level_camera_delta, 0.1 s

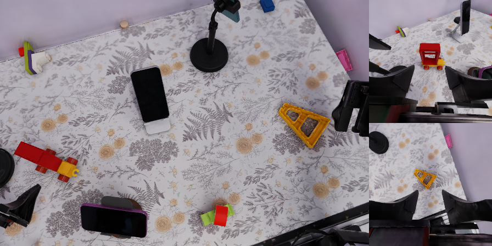R 354 581 231, 4 72 69, 100 0 -6, 71. L -367 652 99, 36 19 91, 93 -2 -36, 87. Camera 772, 0 94 34, 100 0 0

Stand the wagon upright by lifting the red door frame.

done
